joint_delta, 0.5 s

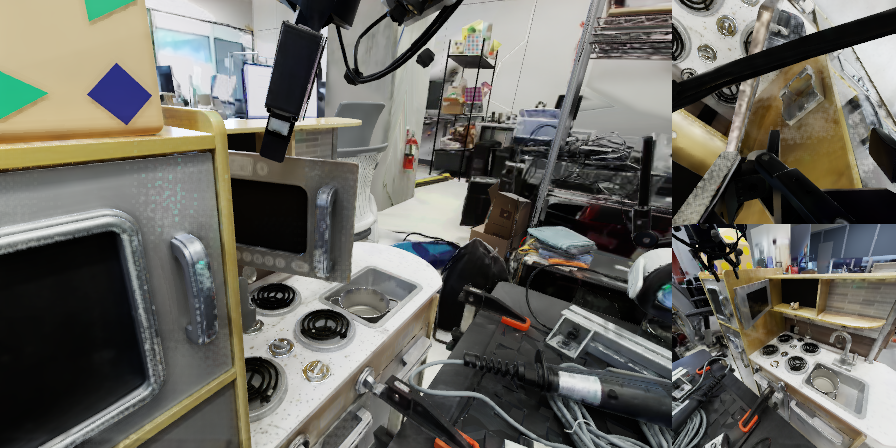R joints 3 -11 18 -143 10 148 -31, 485 192 428, 25 13 -96, -70 71 -8, 67. Camera 231 401 473, 60 -71 -36, -75 -66 4

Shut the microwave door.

R465553493475477577510499
